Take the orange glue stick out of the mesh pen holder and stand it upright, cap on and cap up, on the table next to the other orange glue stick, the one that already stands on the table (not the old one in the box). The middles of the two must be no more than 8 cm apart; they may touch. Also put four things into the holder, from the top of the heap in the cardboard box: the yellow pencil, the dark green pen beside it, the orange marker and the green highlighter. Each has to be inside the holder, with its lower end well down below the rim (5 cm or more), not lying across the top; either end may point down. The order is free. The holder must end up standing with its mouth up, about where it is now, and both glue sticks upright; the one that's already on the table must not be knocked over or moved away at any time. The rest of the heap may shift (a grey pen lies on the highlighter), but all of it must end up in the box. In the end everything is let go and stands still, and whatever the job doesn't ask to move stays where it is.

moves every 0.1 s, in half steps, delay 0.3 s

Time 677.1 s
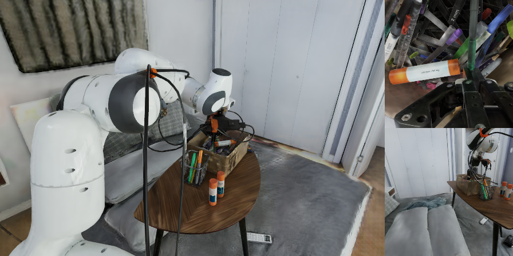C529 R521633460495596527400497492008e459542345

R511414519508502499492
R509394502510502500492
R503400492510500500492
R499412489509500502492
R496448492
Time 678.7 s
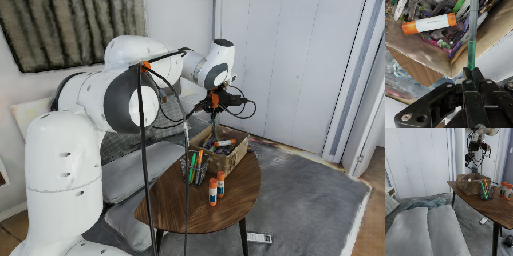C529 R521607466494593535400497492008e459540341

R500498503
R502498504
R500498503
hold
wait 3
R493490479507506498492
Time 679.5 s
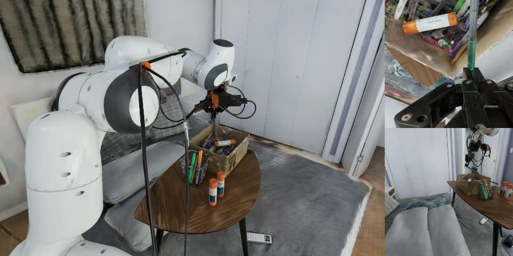C529 R521607466495593536400497493008e459539340

R488482460515514497492
R477472432521520496492
R464464403525522497492
R458464394524520496492
R451468384524520496492
R448472381524522496492
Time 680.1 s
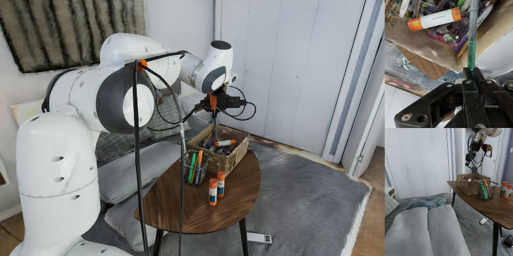C529 R522605465500590544400500500008e458537335

R449476387524520496492
R449478387524520496492
R450476385525520494492
R454478386525522494492
R458496384525522494492
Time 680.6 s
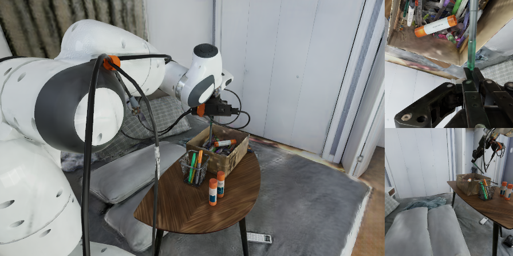C529 R518597450511581557401501516008e452529312

R459514383525522494492
R465526392523520493492
R473552414518516493492
R481574437512512494492
R489580456508508496492
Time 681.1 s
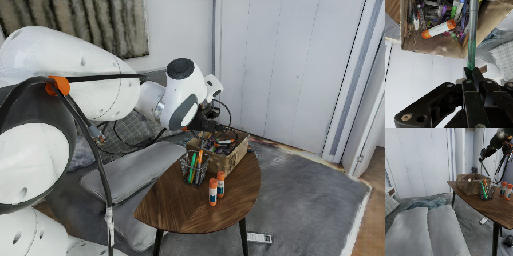C529 R512595434522570568405500531008e445529291

R493582469504506498492
R495574481506504499492
R499564489
R499548494503502500492
R501540496
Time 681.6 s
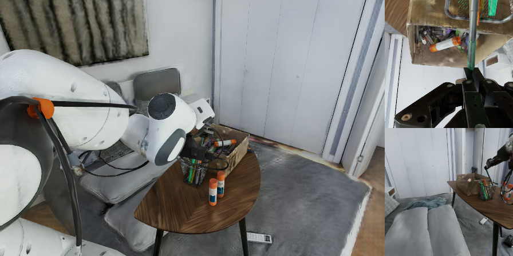C529 R509607424530563572408500538008e443530286

R501534498502502501492
R501532498
R501530498
R501528498502502501492
R501526498
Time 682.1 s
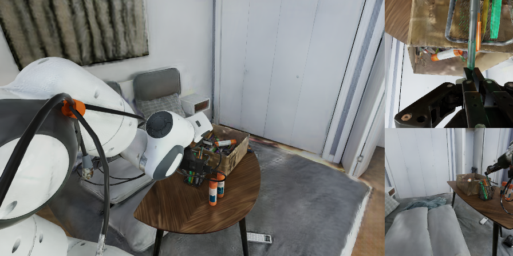C529 R508615422531561573408500540008e447529289

R500526500
R500524500
R500518500500500500514
R500512500500500500513
R500508500500498500513
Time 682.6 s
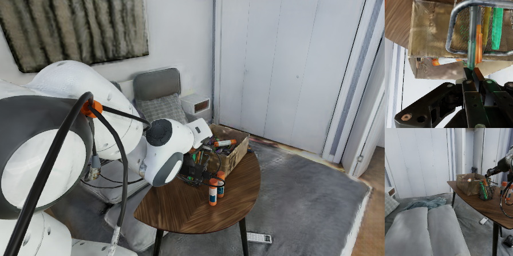C529 R508619421532561573409499541008e449529292

R499508502500498500505
R499506502
R499506502
R500506500
R502504501
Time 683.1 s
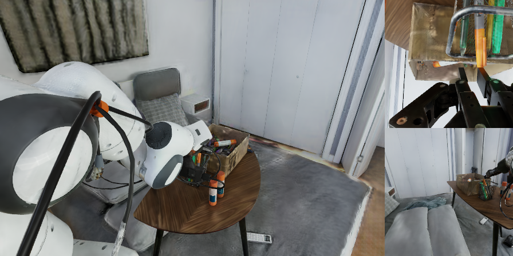C529 R509620421532560573409498542021e450529293

hold
hold
hold
hold
hold
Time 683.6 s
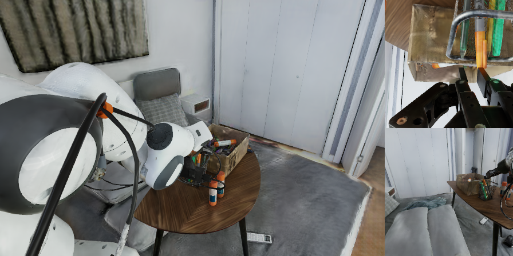C529 R509621421532560573409499541021e451529293

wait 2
R496474492497500500500
R491450485496500502500
R485426468481502508500
R477408452471502515500
R474402439461504518500
R471406432458504521500
R472424435460504519500
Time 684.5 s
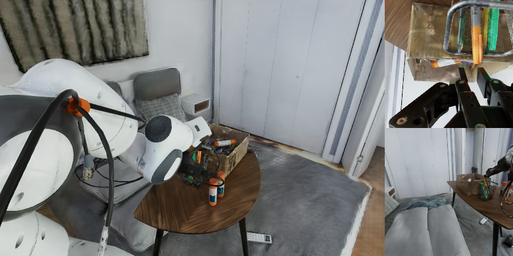C529 R507617421531565570409499541021e445529289

R474442442462504516500
R480462457467504513500
R485474468474504510500
R489486481482502507500
R494494488488502503500
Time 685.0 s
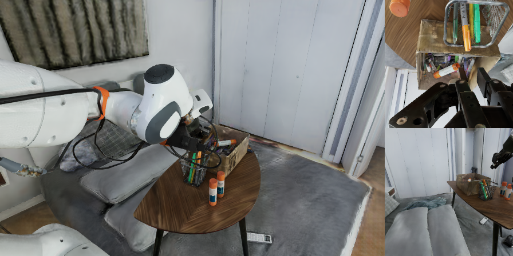C529 R502602410522583551410497543021e426533278

R493498492492502501500
R495500494493502499500
R494498495494500501500
R495498494494500501500
R495496496
